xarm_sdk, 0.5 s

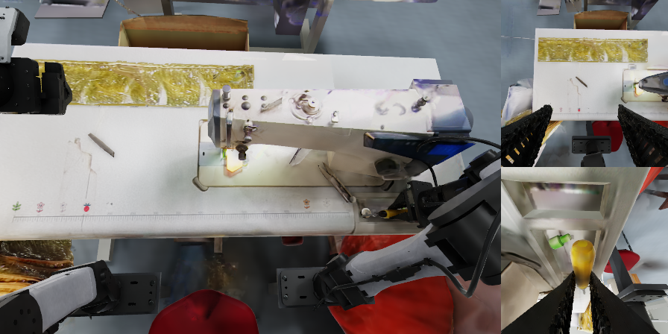R 155 -411 20, 0 34 -94, -100 0 0, 21. L 279 273 302, 46 -1 -89, 0 -100 1, 94. Camera -2 -2 723, 36 -9 -93, -4 -100 9
right.set_servo_cartesian([155.4, -410.9, 19.9, 180.0, 19.9, -89.9])
right.set_gripper_position(193)
left.set_servo_cartesian([278.7, 273.3, 302.3, 179.4, -27.4, 0.1])
left.set_gripper_position(850)

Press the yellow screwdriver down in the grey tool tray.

right.set_servo_cartesian([156.2, -412.8, 10.2, 179.6, 20.6, -90.4])
right.set_gripper_position(0)
left.set_servo_cartesian([278.6, 273.1, 302.5, 179.3, -27.5, 0.1])
